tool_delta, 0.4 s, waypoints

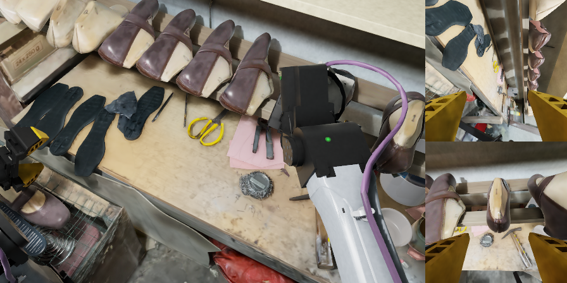R 189 479 411, 37 60 71, 87 4 -49, 88. L -370 615 432, 60 37 71, 40 -91 13, 92. Camera 814, 0 80 60, 100 -1 0

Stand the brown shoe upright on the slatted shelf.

R485503471497504499501 L500500500500500500501
